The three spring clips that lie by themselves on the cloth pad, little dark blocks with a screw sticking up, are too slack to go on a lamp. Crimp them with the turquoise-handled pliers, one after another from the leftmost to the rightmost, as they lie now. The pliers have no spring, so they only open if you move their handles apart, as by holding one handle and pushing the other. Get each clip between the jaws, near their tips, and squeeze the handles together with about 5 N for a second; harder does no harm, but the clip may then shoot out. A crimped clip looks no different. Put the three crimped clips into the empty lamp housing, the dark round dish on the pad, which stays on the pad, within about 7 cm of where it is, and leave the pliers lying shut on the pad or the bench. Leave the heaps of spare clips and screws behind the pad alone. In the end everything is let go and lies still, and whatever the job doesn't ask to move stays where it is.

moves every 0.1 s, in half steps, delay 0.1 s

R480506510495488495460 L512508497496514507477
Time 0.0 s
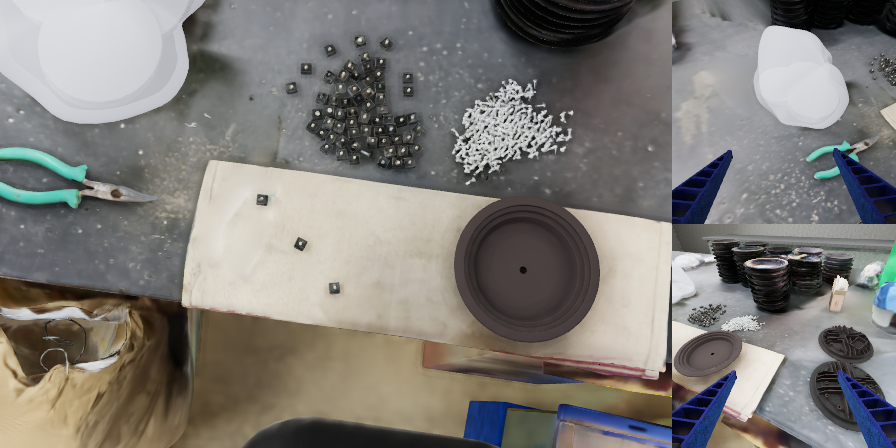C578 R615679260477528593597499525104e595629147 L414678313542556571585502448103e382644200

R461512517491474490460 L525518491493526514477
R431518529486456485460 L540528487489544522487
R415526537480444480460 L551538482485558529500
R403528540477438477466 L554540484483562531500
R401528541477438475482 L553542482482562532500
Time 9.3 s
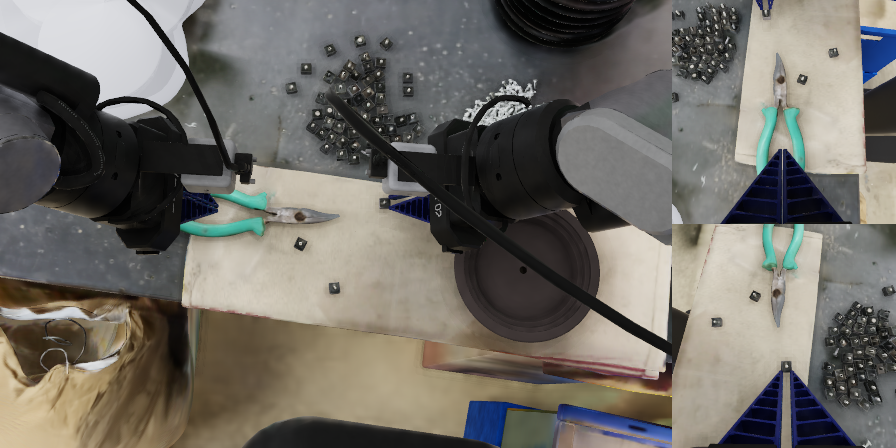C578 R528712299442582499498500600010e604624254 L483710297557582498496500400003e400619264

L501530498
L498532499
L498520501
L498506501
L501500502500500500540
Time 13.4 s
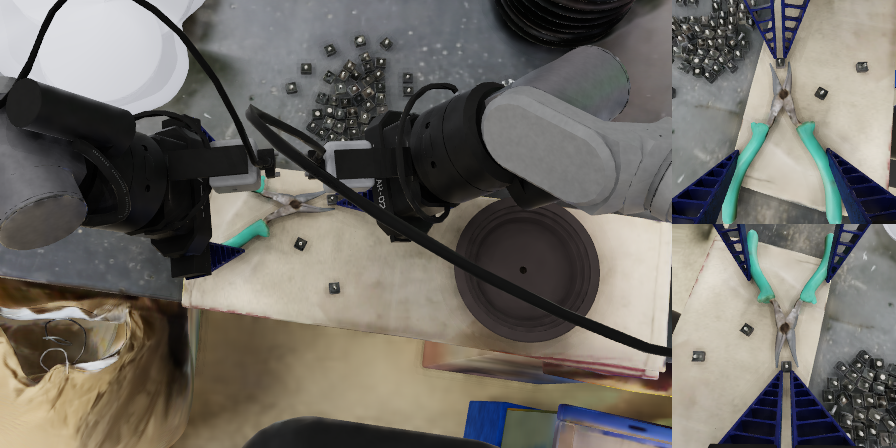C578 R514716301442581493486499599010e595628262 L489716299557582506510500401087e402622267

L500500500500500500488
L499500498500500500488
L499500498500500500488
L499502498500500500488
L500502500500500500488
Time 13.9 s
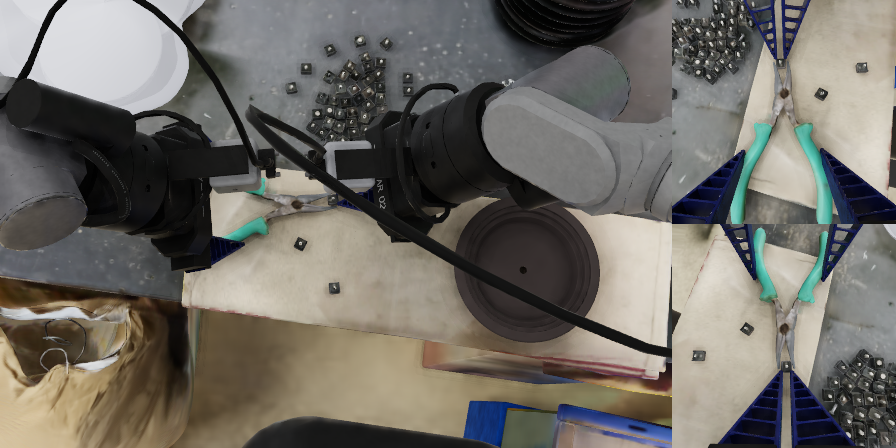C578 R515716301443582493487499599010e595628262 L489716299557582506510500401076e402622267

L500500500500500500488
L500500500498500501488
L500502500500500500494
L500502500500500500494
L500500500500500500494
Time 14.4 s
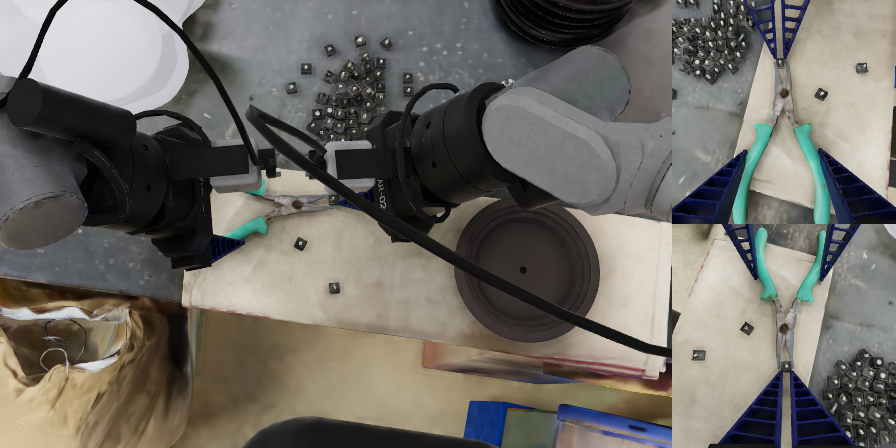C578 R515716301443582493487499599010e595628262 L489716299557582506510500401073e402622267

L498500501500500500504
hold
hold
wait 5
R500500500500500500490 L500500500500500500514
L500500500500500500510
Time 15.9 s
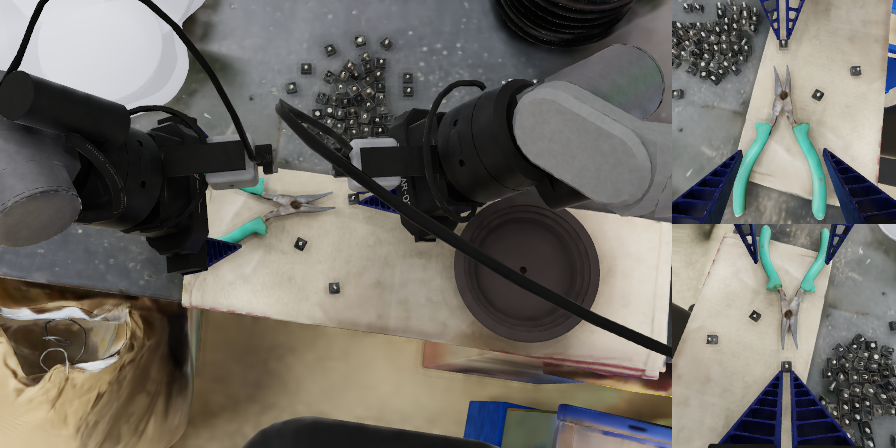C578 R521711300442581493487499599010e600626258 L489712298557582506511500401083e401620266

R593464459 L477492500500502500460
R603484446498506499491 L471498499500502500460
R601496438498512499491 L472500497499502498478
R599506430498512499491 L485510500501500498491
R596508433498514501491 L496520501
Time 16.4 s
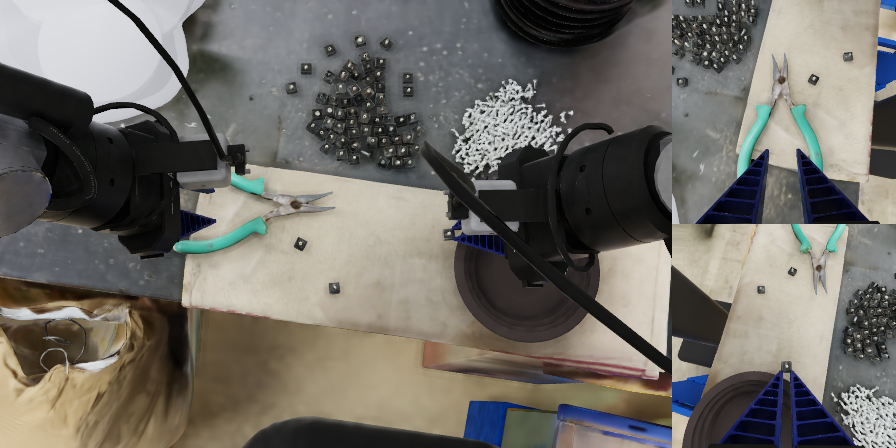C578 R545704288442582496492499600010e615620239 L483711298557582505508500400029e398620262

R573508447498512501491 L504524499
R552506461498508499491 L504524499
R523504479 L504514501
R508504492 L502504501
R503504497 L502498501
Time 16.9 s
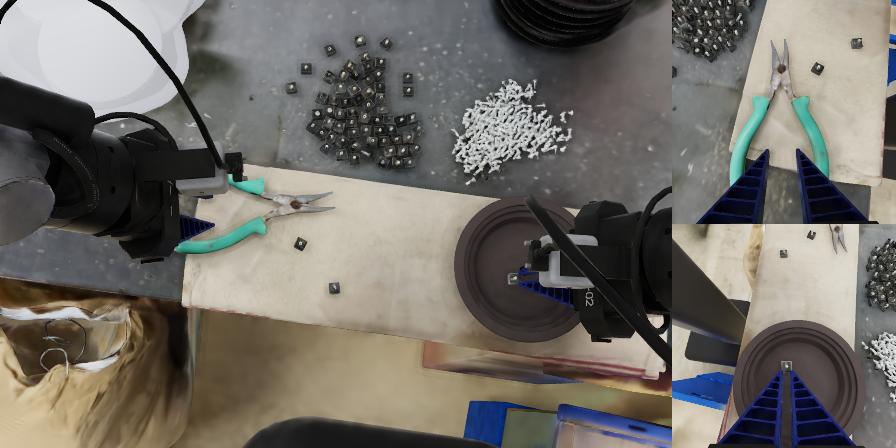C578 R559704279442582500499500600010e622618223 L482716298557582505508500400029e398622263

R503504497 L504498501
R503504497 L504498501
R503504497 L504498501
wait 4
R500514500 L500498500500500500529
R500528500 L500498500500500500529
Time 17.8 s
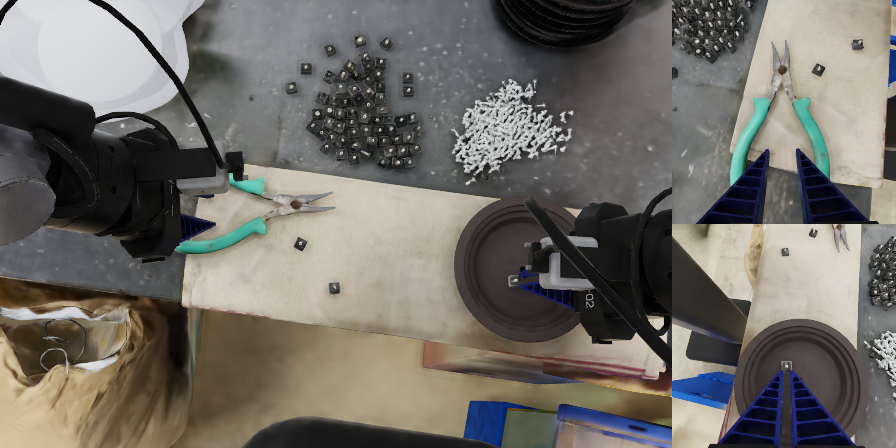C578 R559705278443582499499500600010e622618223 L482716298557582505509500400029e398622263

R498532501 L500500500500500500517
R498530501
R500516500
R500506500
R499500502501500502514
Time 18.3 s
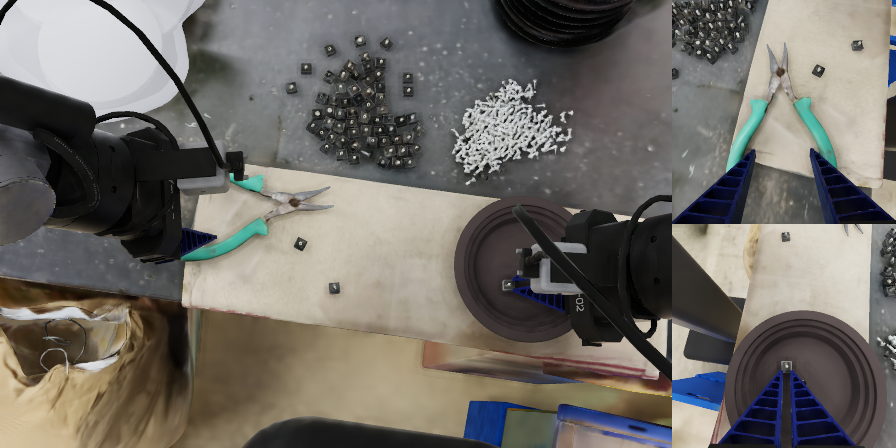C578 R559711278443582499499500600010e622620225 L483716298558582505509500400057e398622263

R499500502501500502511
R499480502500500500512
R496460501
R481460507502504501500
R470472510502506501500
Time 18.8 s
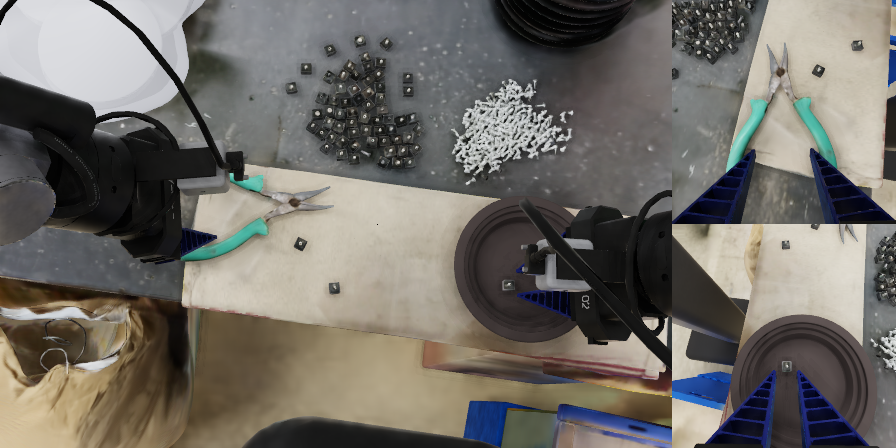C578 R559707278442582499500501600023e621619225 L483716298558582505509500400057e398622263

R440486516502512499500
R414494525502516499500
R394498522501518502500
R392502521501520502500
R388508513500522500500
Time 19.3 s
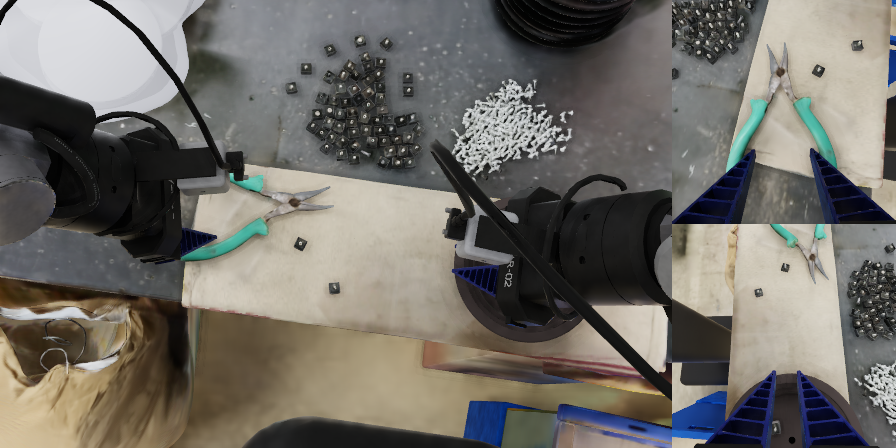C578 R540705285443582509517500599023e617617233 L483716298558582505509500400057e398622263

R389514509500526500500
R391516504502526499500
R393518502500526500500e411476584
R407514500501522502500e421490571
R421512498501516502500e436504556
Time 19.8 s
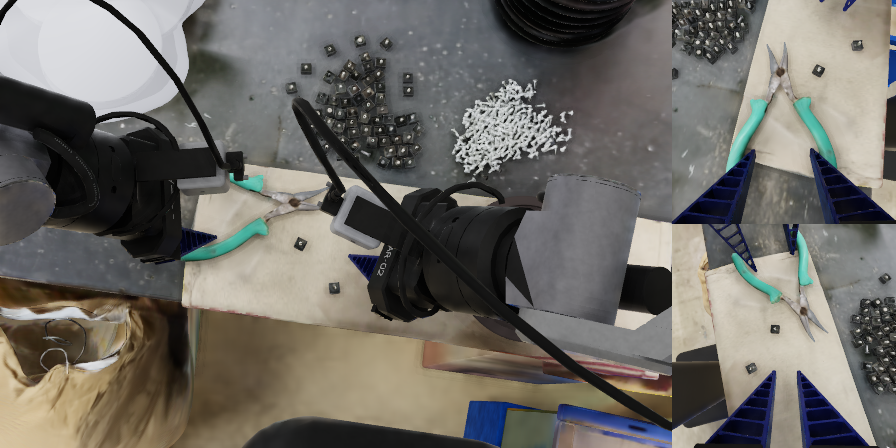C578 R516709288448582523539500592023e603613251 L483716298558582505509500400057e398622263

R453506496500508500500e465506532
R486500495
hold
hold
hold
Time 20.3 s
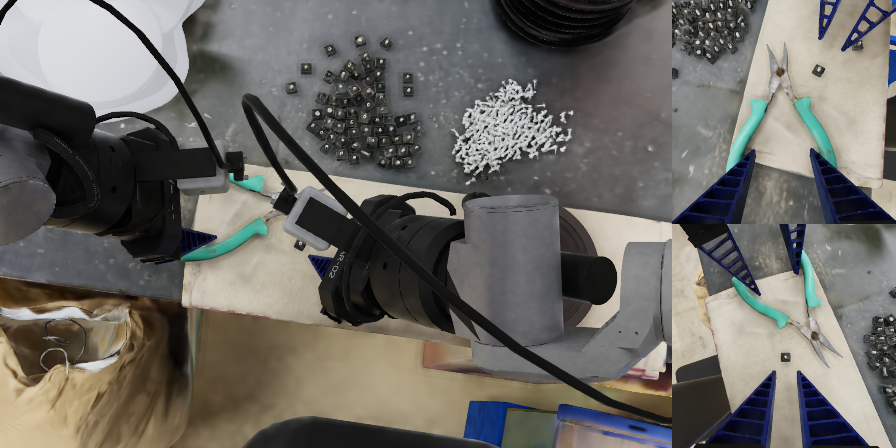C578 R509710288449582526544500590023e596613257 L483716298558582505509500400057e398622263

R494512502
R488524503
R489530505
R489530505
R493518504500500500493
R498504501500500500493
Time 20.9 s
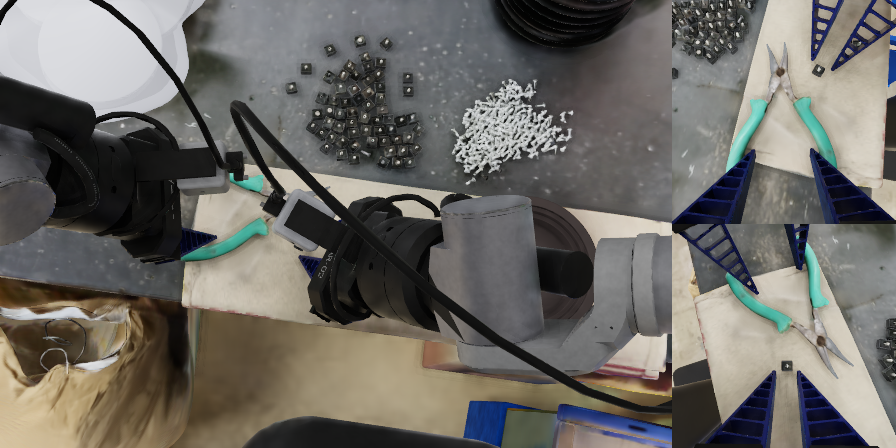C578 R506716289449582525544500590022e594618260 L483716298558582505509500400057e398622263

R499498502501500502485
R501500502500500500488
R501500502500500500495
Re506508498
R501480502e507494494
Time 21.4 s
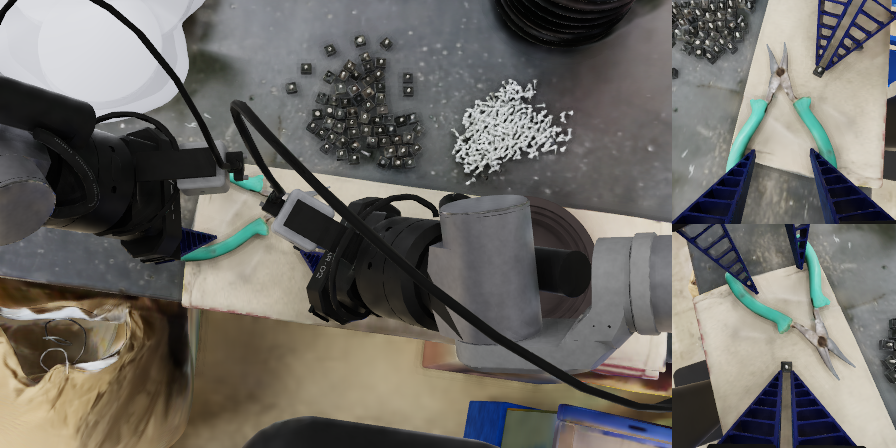C578 R506716289449582525544500590010e594618260 L483716298558582505509500400057e398622263

R500460500
R502460508502492499490 L500488500
R509474512502486499490 L500476500
R530488535501466502490 L503468503
R545496552501446502490 L505468503
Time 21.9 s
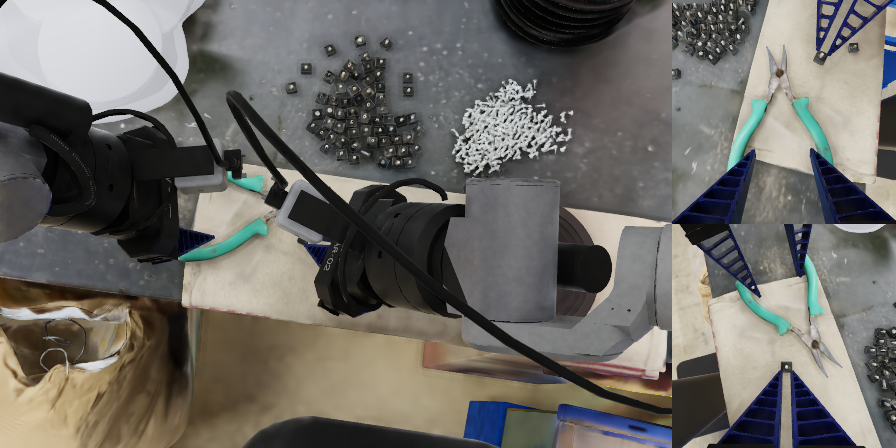C578 R507709289447582521537500593010e595615258 L482713298557582505509499400057e398621262

R557498568501432502490e537580500 L518480504500498500540
R566496576499418504490e520594513 L531492506500498500540
R554496564498424509490e505586519 L535498505502498499533
R538498550495432512490e492576523 L531498506502496499514
R516510531495452514490e487562522 L521508501502500499505
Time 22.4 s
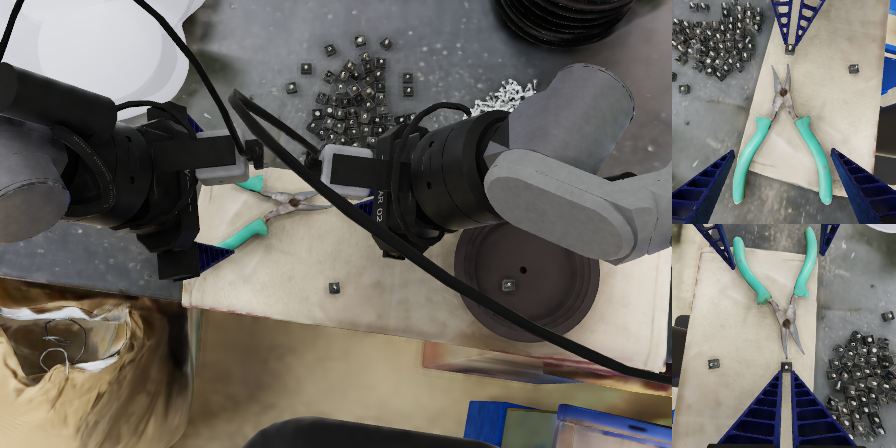C578 R517711300447585501500498600011e598623259 L487711299557582506512499401101e400620264

R498524515497476511490e488546516 L509520502
R497522505 L500526500
R496506499 L501526502
L501514502
L501504502
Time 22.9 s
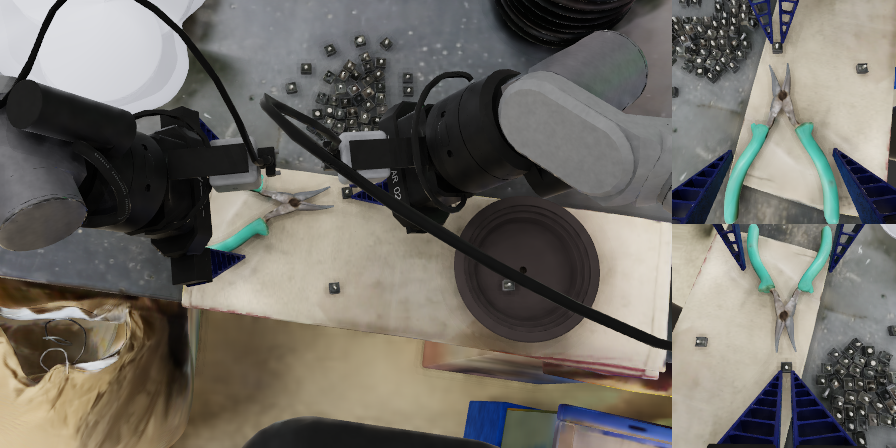C578 R518714302444582492485500599011e597631261 L489716299557582506511500401103e402621267

hold
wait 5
R491504498500500500504
R484508496
R482508496 L500500500500500500494
R484506496 L500500500500500500494
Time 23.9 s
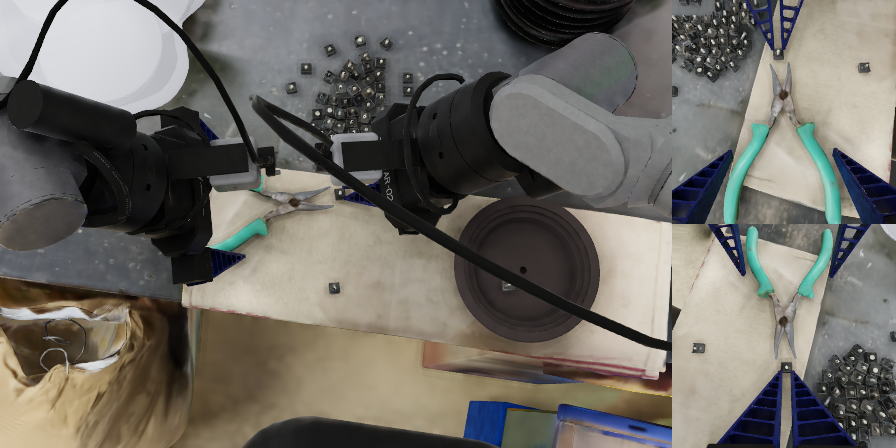C578 R516715302443582492485500599011e596631262 L489716299557582506511500401102e402622267

R491502498 L500500500500500500488
L500500500500500500488
L500500500500500500488
L500500500500500500488
L500500500500500500488
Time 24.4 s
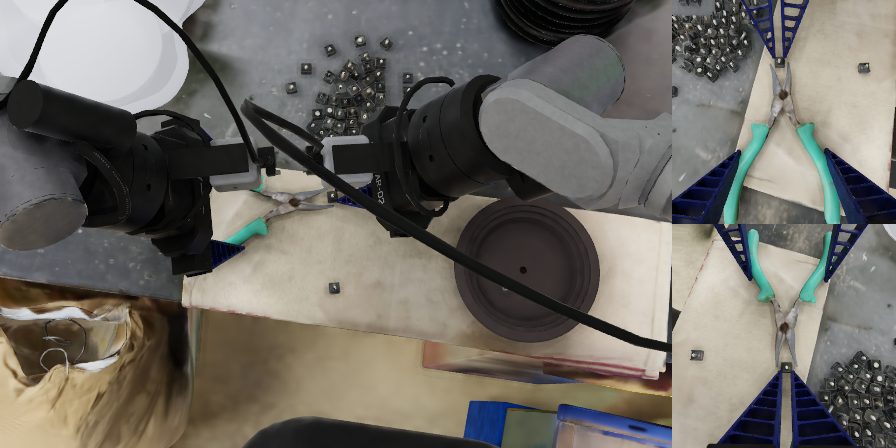C578 R514716302443582491485500599011e595632263 L489716299557582506511500401083e402622267

L499500498500500500488
L499500498500500500488
L499500498500500500488
L500500500500500500488
L500500500500500500488
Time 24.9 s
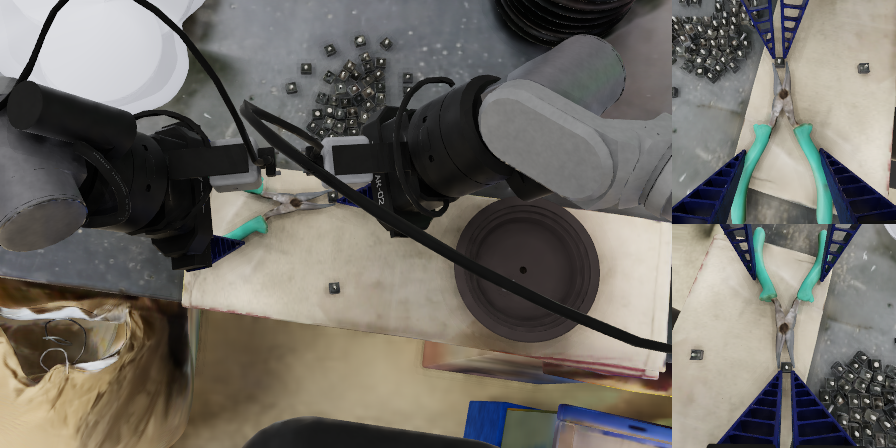C578 R514716302443582492485500599011e595632263 L489716299557582507511500401075e402622267

L500500500500500500488
L500500500500500500494
L500500500500500500494
L500500500500500500494
L500500500500500500504
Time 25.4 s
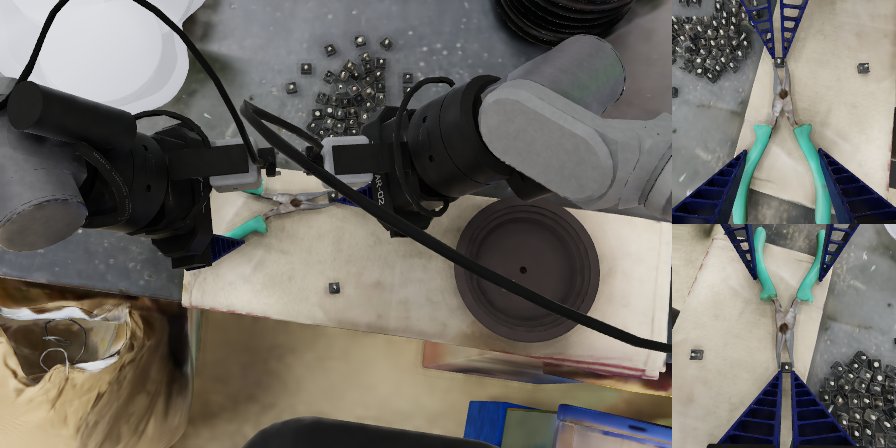C578 R514716302443582492485500599011e595632263 L489716299557582507511500401073e402622267

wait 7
R499500498500500500490 L500500500500500500514
L500500500500500500510
R515496502 L500488500500500500505
R530490504 L500476500
R544472494 L502468501
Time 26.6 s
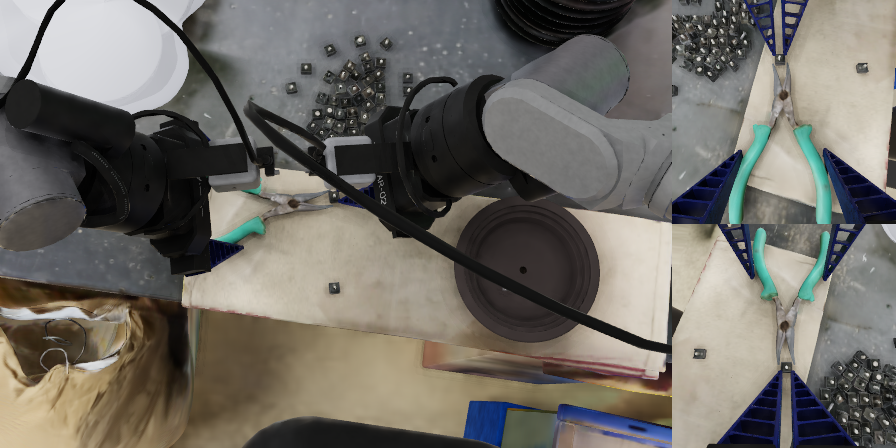C578 R516714302443582492485500599011e596631261 L489715299557582506512500401083e402621267

R549458483 L502470501
R566456470 L487482499500500500460
R587464460 L475494498500500500460
R602482456500504500490 L468500496500500500460
R606496453498510501490 L469502494499502498478
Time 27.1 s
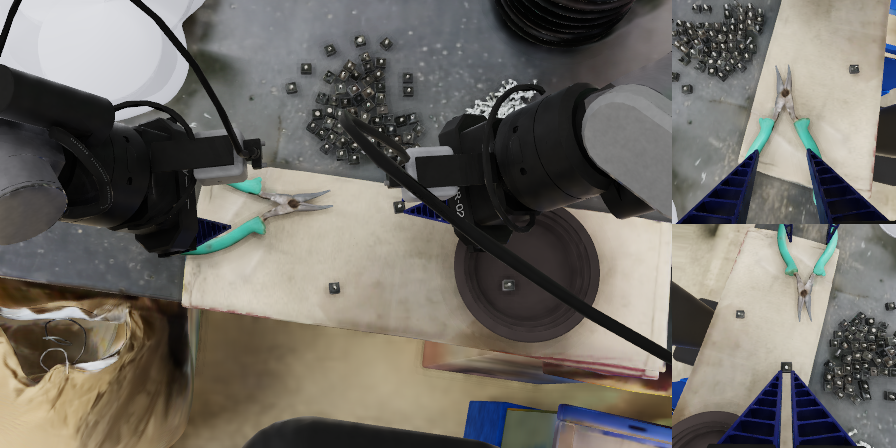C578 R533705296443582493486499599011e608625250 L486710299557582507512500401044e399620263

R608504455498514499490 L482512496499500498491
R603508460498516499490 L494524500
R580510466498514499490 L500528500
R555508475498510499490 L500528500
R526506487 L500516500
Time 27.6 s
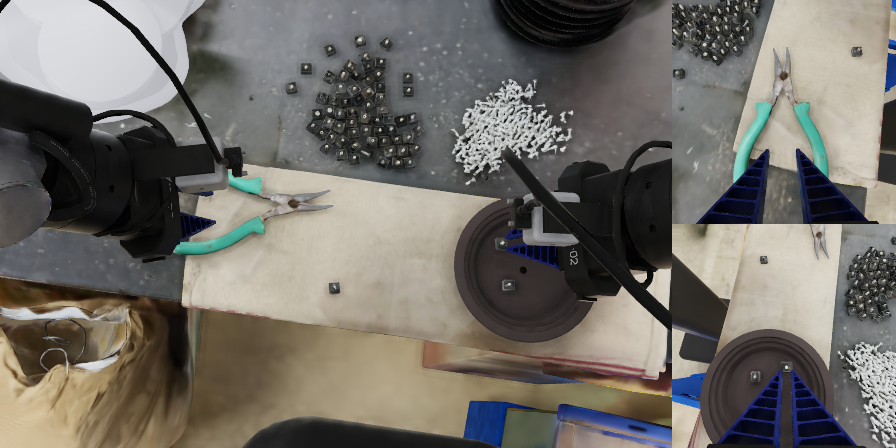C578 R557704287442582499498499600011e620622231 L483715298558581506511500401029e397621262

R511506493 L498504501
R503504495
R503504495
R503504495
R503504495
R503504497
hold
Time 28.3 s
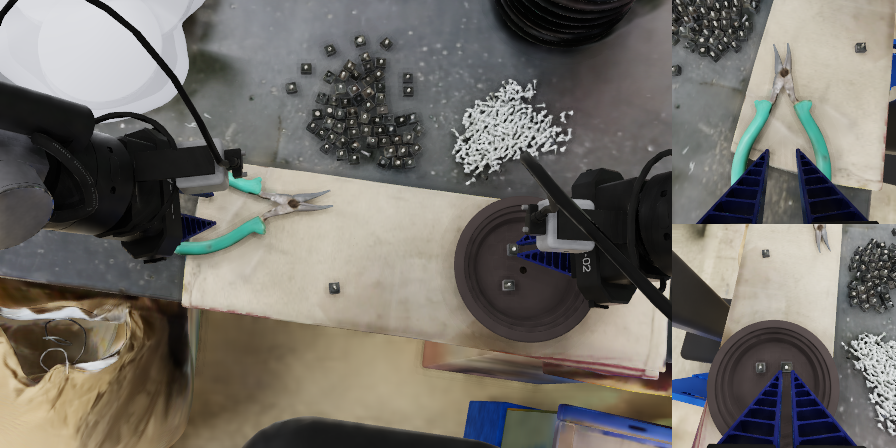C578 R559705286442582500499500600011e621621229 L482716298558581506512500401029e398622263

hold
hold
hold
R500514500 L500500500501502502529
R500528500 L500500500501502502529
R500532500 L502500501500500500517
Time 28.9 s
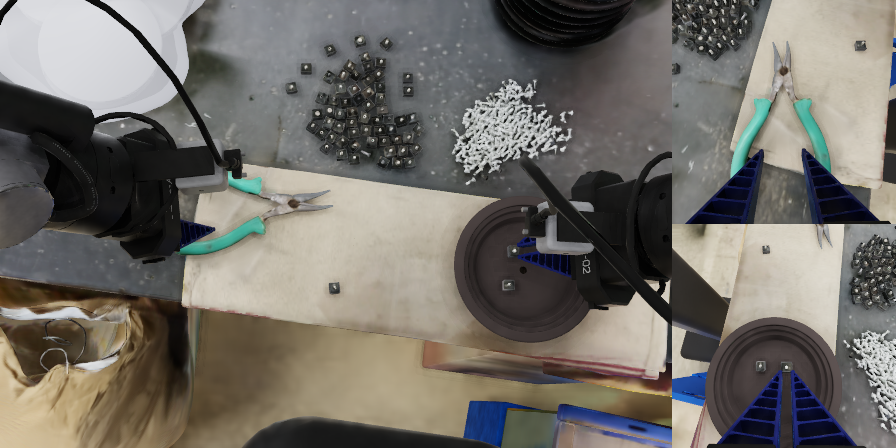C578 R559707286443582499499500600011e621622229 L482716298557582506511500401048e398622263

R501530502
R499518502
R498506501
R499500502501500502514
R499500502500500500510
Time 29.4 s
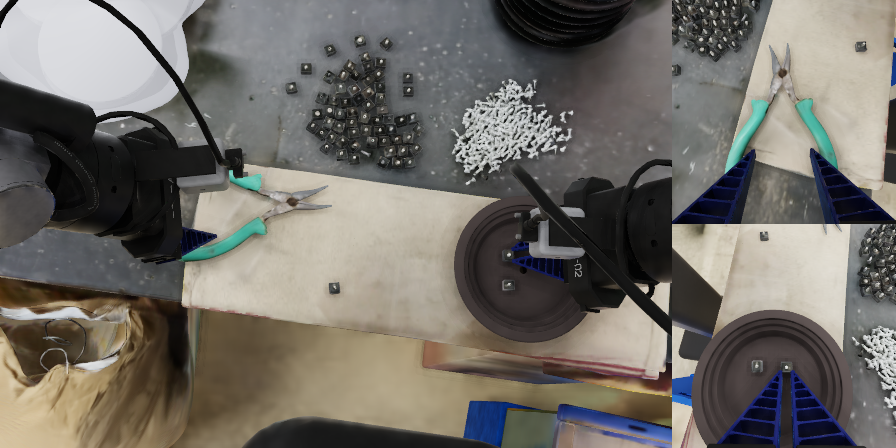C578 R559711286443582499499500600011e620624231 L482716298557582506511500401057e398622263

R498480501500502500511
R494458502
R481460497502498501500
R465472493
R433486483500496500500
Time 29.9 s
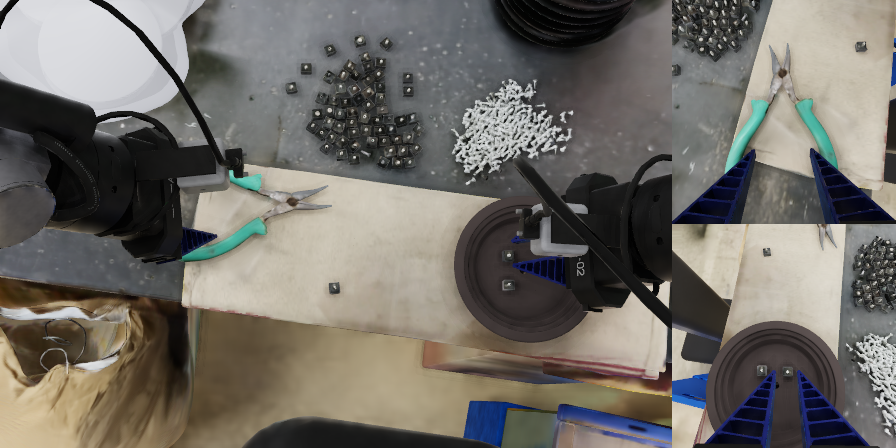C578 R557706285442582499499500600023e620622230 L482716298557582506511500401057e398622263

R408492479502494499500
R389502472501490502500
R387508472501490502500
R389516478501488502500
R394522483501488502500
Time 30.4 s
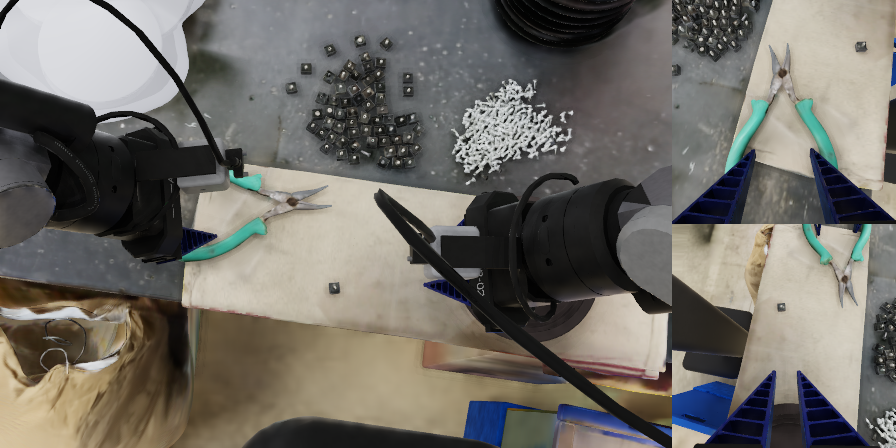C578 R532706280442582497494500600023e615622239 L482716298557582506511500401057e398622263

R423520490500492500500
R446512492e465496540
R472504497
R491500498
hold
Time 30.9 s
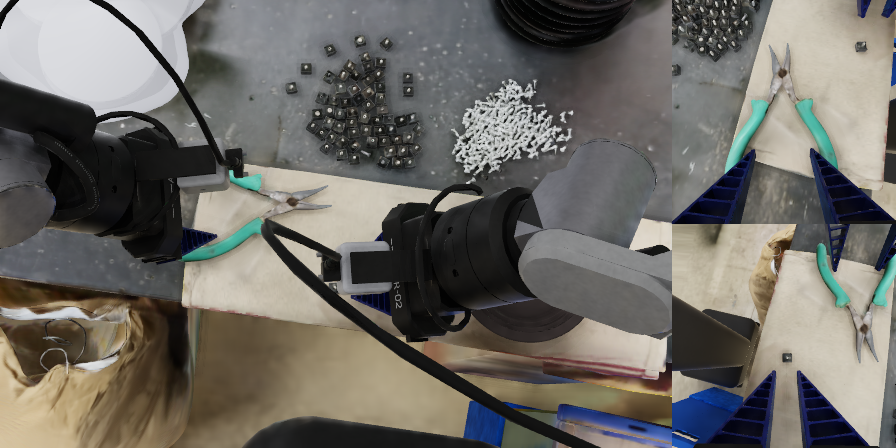C578 R517710278442582494489500599023e607623250 L482716298557582506511499401057e398622263

hold
R494512502 L499488498
R488524501 L499474498
R487530497498498501500 L501468502
R489530497 L501470502
R494518500500500500493 L513484503502500499540
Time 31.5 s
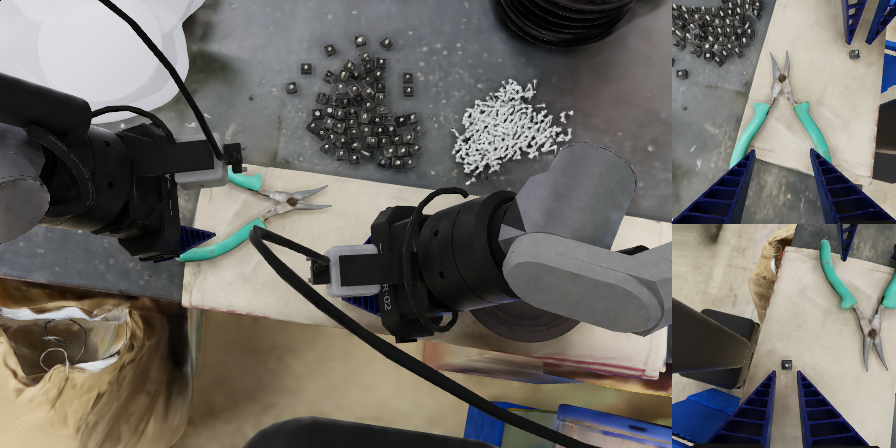C578 R515713278442581493488500599023e606624253 L482712298557582506512499401057e397620262

R500506500500502500493 L528494505502500499540
R500500500500500500484 L532498504502502499533
R500500500500500500488 L528500505502502499514
R500500500500500500495 L516512504502500499505
L505522503
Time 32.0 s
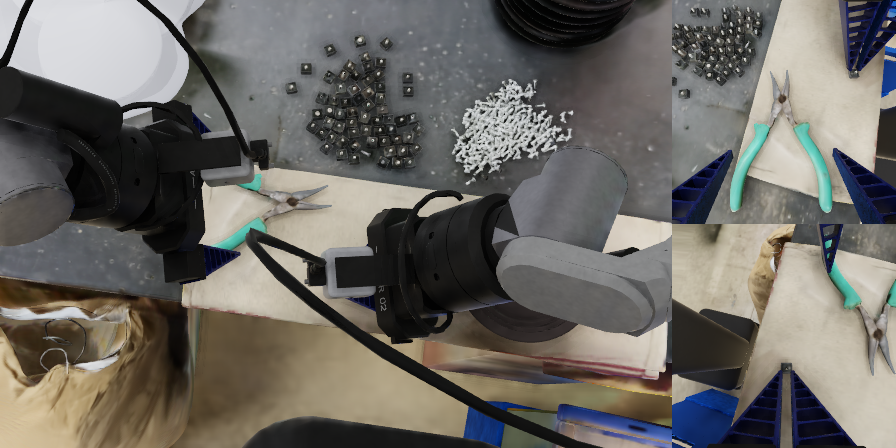C578 R515716278442581493488500599011e605625254 L488711299558581507512500401103e400620265

R500482500 L498526501
R500462500 L498526501
R502462514 L498516501
R504474524 L498506499
R511488557500498500490
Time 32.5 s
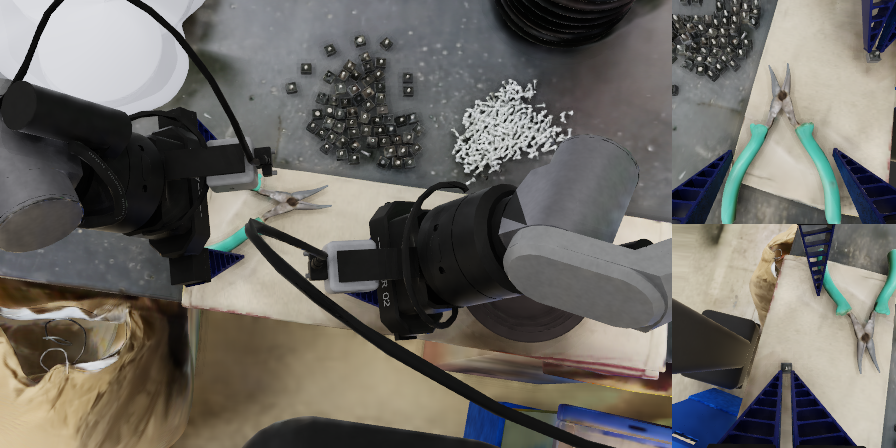C578 R515710279442581493488500599011e605624253 L489716299558581507512500401103e402622267

R514496583500496500490
R516500597
R518500599500498500490
R511506572
R504512547
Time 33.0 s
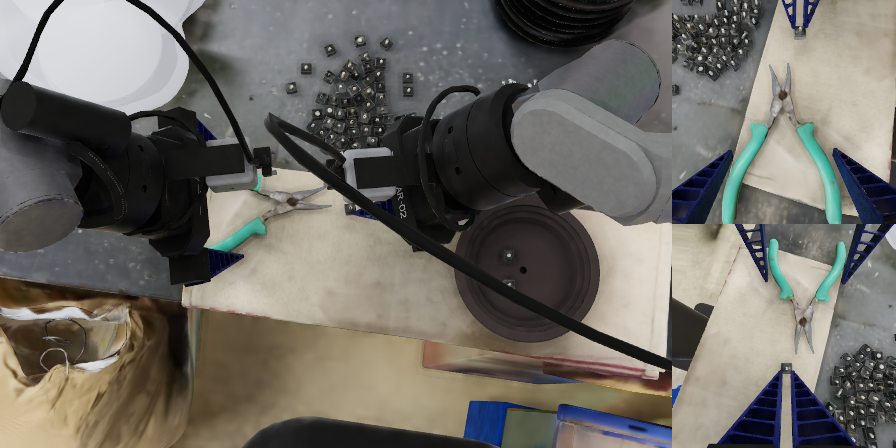C578 R518709299443582491484500599011e599628259 L489716299558581507512500401103e402622267

R494522518
R489530505
R493522498
R499510498
hold
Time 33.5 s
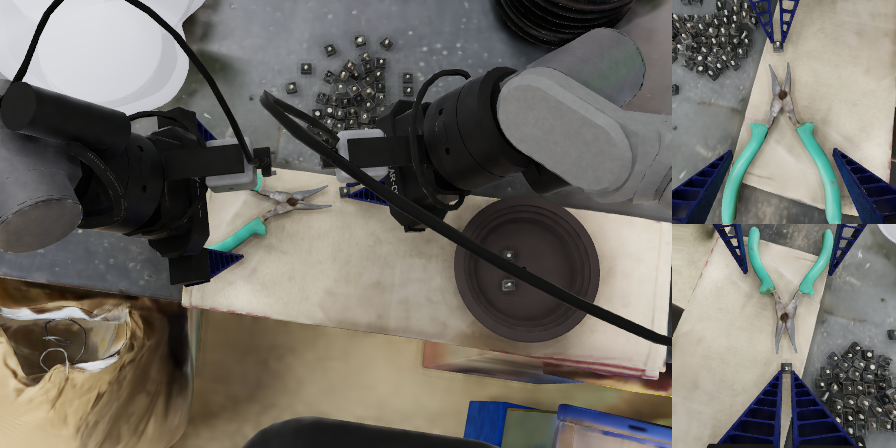C578 R517714303443582491484500599011e596632262 L489716299558581507512500401103e402622267

hold
R492506500500500500504
R485510498
R482510496 L500500500500500500494
R484508496 L500500500501500502494
R489504497 L500500500500500500488
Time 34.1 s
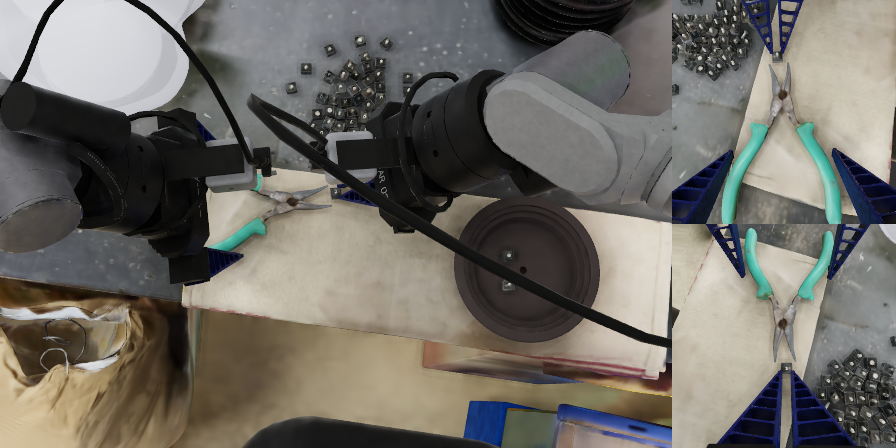C578 R514715302443582491485500599011e595632263 L489716299557582507512500401100e402622267

R495500497 L502500499500502500488
L501500502500500500488
L501500502500500500488
L500500500498500501488
L500500500498500501488
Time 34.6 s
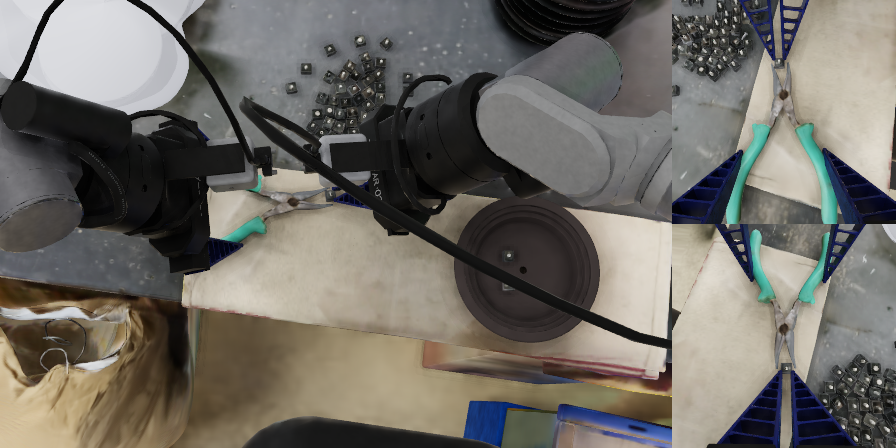C578 R514716302443582491484500599011e594633263 L489716299558581507512500401080e402622267

L499502498500500500488
L499502498500500500488
L498502499500500500488
L498502499501500502488
L498502501501500502488
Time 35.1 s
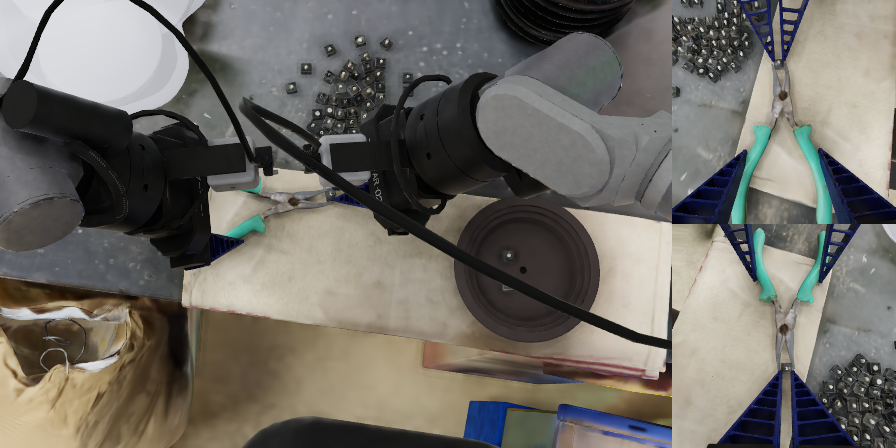C578 R514716302443582491484500599011e594633263 L489716299558581507511500401073e402622267

L498502501500500500494
L498502501500500500494
L498502501500500500494
L498500501500500500504
hold
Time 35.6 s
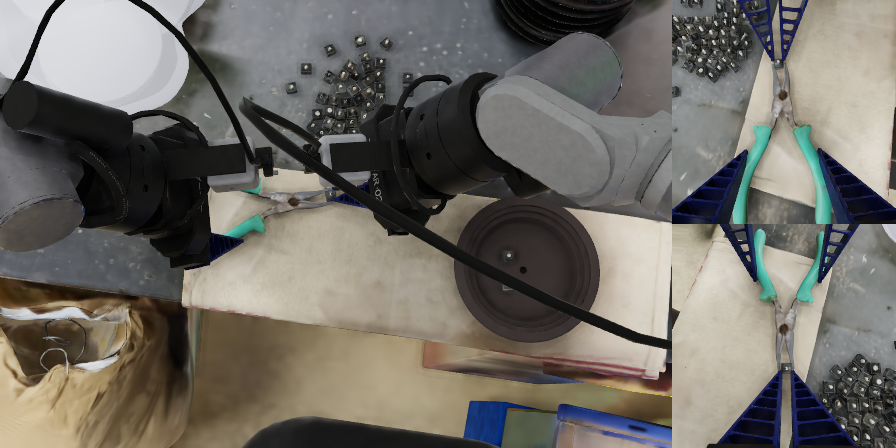C578 R514716302443582491484500599011e594633263 L489716299558581507511500401072e402622267

hold
hold
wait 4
R500500500500500500490 L500502500500500500514
L500502500500500500511
R515496502 L502500499500500500506
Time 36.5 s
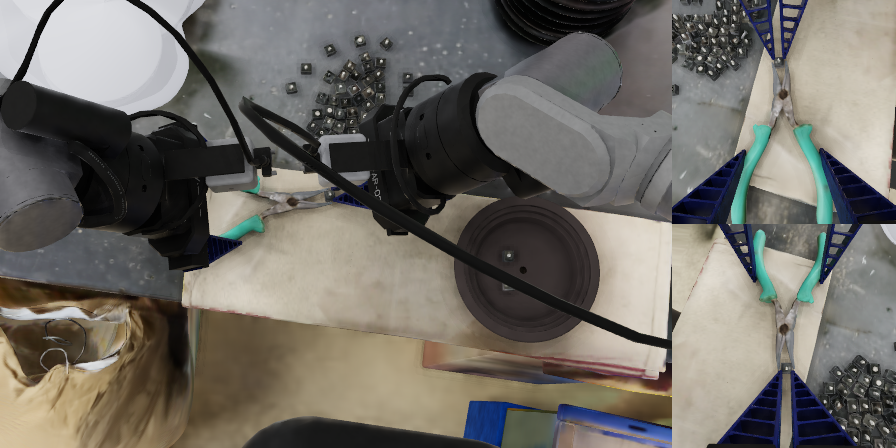C578 R513716302443581491484500599011e595632263 L488716299557582507512500401079e402622267

R530492504 L503498497
R542474495 L503498497
R546460486 L504498499
R563458473
R581464462
